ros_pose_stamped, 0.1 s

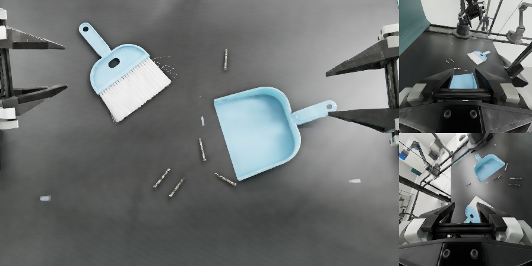R -71 -195 201, -22 87 -45, 83 -8 -56, 49. L -12 182 213, -3 -95 -30, -99 -1 14, 48. Camera 170 -9 743, -25 1 -97, 5 100 0
right_pose: {position: {x: -0.0714, y: -0.1952, z: 0.2013}, orientation: {x: -0.716, y: -0.461, z: -0.167, w: 0.497}}
right_gripper: {position: 0.0491}
left_pose: {position: {x: -0.0122, y: 0.1821, z: 0.2133}, orientation: {x: 0.600, y: -0.537, z: 0.380, w: 0.454}}
left_gripper: {position: 0.0482}

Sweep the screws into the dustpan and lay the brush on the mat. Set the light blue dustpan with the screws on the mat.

right_pose: {position: {x: -0.0910, y: -0.1934, z: 0.1880}, orientation: {x: -0.763, y: -0.462, z: -0.124, w: 0.435}}
right_gripper: {position: 0.0476}
left_pose: {position: {x: -0.0162, y: 0.1848, z: 0.1972}, orientation: {x: 0.627, y: -0.544, z: 0.345, w: 0.437}}
left_gripper: {position: 0.0476}
